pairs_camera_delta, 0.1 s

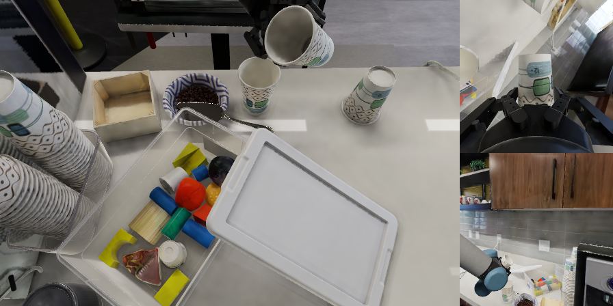R 115 -185 487, 45 81 -38, 58 -59 -56, 79. Camera 579, -1 -45 -89

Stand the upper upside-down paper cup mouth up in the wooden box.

position x=-105 y=-18 z=+9 rotation rx=-5.6 ry=-7.6 rz=+20.7 grip=-1
